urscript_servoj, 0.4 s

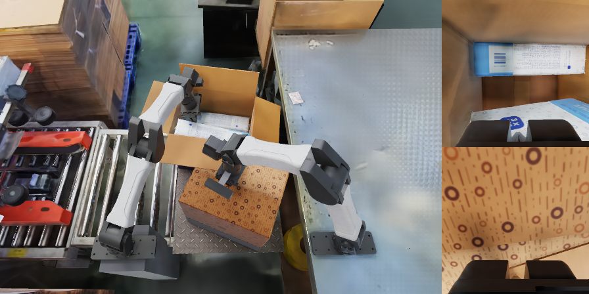R joints 58 124 94 -57 4 -91, 270 -21 341, 8 0 -100, 52 85 4, 0. L joints -19 160 149 -64 8 -13, 499 139 293, 20 -21 -96, -16 -97 18, 0. Camera -122 46 1212, 48 -1 -88, -2 -100 0
servoj([1.0126, 2.1704, 1.6319, -0.9876, 0.0625, -1.5857]) # right
rq_move(255) # right
servoj([-0.3401, 2.7955, 2.6051, -1.1175, 0.1313, -0.2192]) # left
rq_move(255) # left

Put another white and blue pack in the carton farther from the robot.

servoj([1.0081, 2.2105, 1.5930, -0.9690, 0.0258, -1.5900]) # right
servoj([-0.3403, 2.8701, 2.6030, -1.2415, 0.1460, -0.2070]) # left
